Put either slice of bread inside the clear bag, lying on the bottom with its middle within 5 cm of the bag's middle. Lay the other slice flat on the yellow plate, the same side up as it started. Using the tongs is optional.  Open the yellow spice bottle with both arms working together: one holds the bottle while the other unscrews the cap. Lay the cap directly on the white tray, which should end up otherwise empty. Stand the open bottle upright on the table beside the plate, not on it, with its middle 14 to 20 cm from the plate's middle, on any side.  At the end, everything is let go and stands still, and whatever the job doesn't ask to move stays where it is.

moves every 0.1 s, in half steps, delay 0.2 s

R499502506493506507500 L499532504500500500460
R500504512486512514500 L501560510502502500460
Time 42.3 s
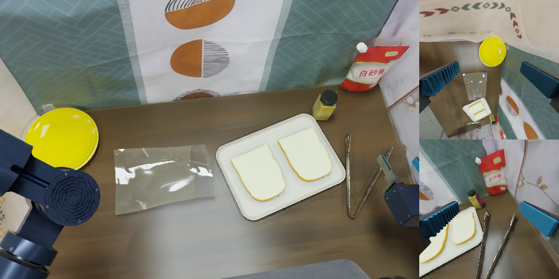C568 R604703321488536593596529501092e610673180 L390657317496595531489469594091e445627281

R499506520477520523500 L501576510500502500476
R498508526470524530500e481572580 L500582512500500500494e500576484
R496506532464530537500e484592627 L502584512e497584481
R499506536460532539500 L501586510
R495506538458534543500 L500584512
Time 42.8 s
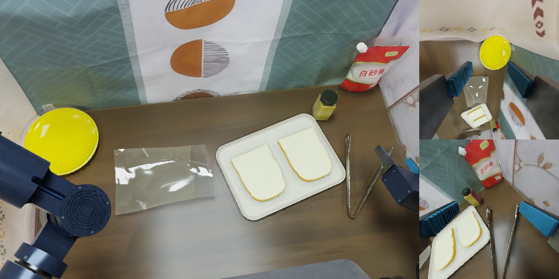C568 R603706325493553584587545478092e604684194 L390675318496595530488470594052e447639278

R492506539458534543500 L502584512
R485504524466542542500 L511584510498502502500e499572465
R476500513476548539500 L519582507e498576459
R469510494477552537500 L530582504493502505500
R465512487479554535500 L542576504489502507500
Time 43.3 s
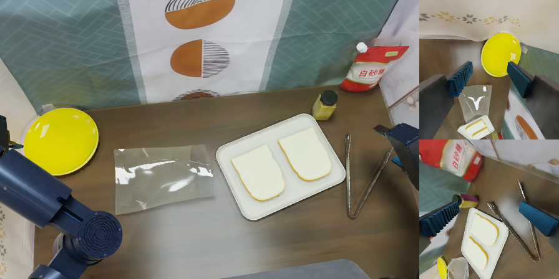C568 R601708332493578562550557435092e594699239 L390698320495595529488470595051e448656270

R464512485479556535500 L556566504485502506500e518538458
R466512483479556535500e462484523 L564558501483502506500e512538459
R466514483479556537500e477488521 L569552498483504508500
R468514483479556535500 L573546498482502510500
R458522482479558531500 L577542499481502509500
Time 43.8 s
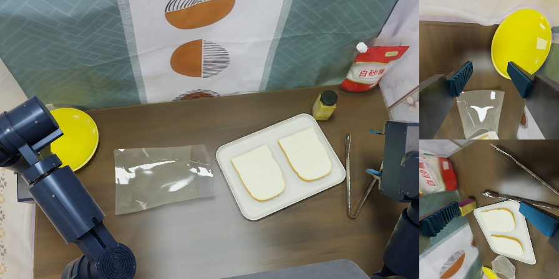C568 R592711328494587548490547413092e577695249 L403716320490598517489482598051e452666260

R452532479480560527500e462484481 L575542498481504509500e500516486
R451538475481560524500e472488468 L567538499485502508500e489520492
R449544473479560521500 L561536496485502508500
R447546472479560521500 L534518501492504503500
R451542475481558522500e505504477 L512502504
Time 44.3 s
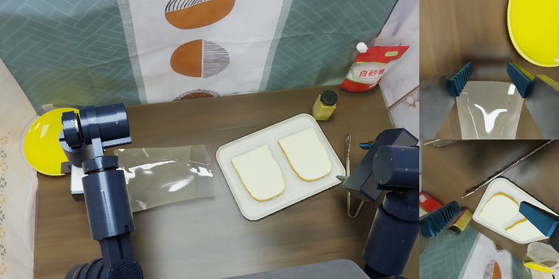C568 R581719323493593535433521429092e568691247 L421728318482598499490499599051e454669255

R460542480484546516500e511506479 L505498505e480520501
R470542486488534510500 L505498505e476524501
R480550497495520507500 L501498504
R489558505497506504500e533518480 L503498505
R498536502e533518493
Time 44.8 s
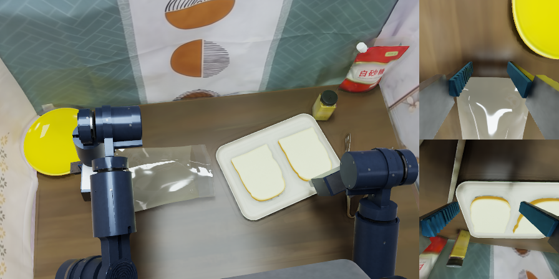C568 R571729319491596525408502461092e566690242 L424730318481598497491501600051e452671256

R502512498 Le486514500
Le486512500
hold
hold
hold
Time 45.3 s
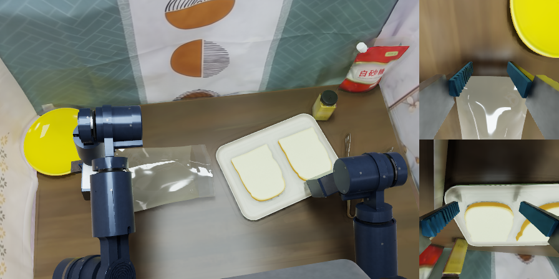C568 R569737319490597524407500463092e570692239 L424729319481598498492501600051e451672256

R498516502
R495532503
R495524507e532514500
R494508511e539518513
R496502518
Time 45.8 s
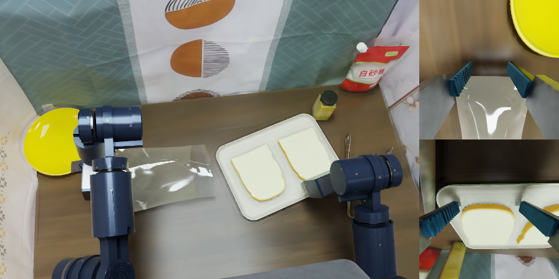C568 R568740320490596525407500463092e571693239 L424729319481598498492501600051e451672256

R493502521
R490500525e528510530
R490498525e536512533
R498500514
R499500504
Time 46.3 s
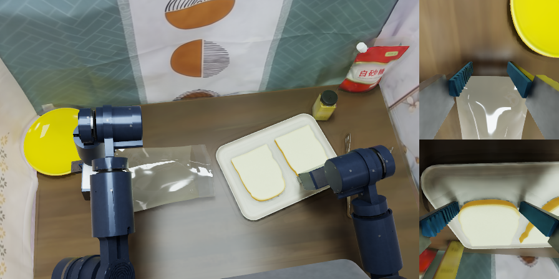C568 R566741325490597524407499464092e578695244 L424729319481598498492501600051e450672256

R500500500500502500480
R500500500500502500480
R500500500500500500488
R500500500500500500488
R500500500500502500488
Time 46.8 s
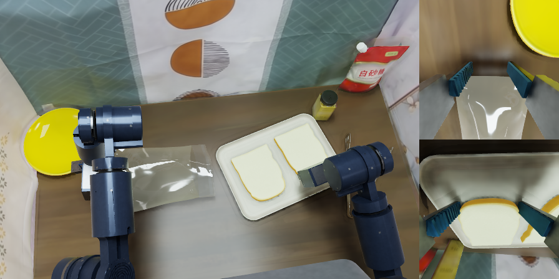C568 R566741326490597524407500464085e580696246 L424729319481598498492501600051e450672256

R500476500
R500452500
R500468502e509500521
R500492502e515504510
hold
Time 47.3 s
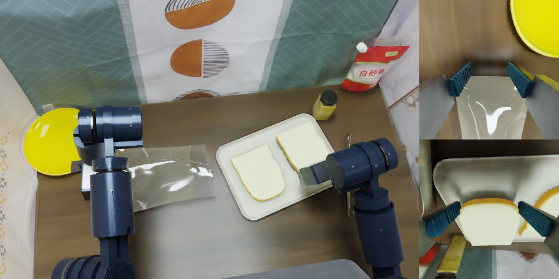C568 R566736326491597524407500464085e579695248 L424729319481598498492501600051e450672256

hold
hold
R486496498500488500490
R474494498500476500490
R460490498500466500490
R450488497500458500490e522500531 Le482514501
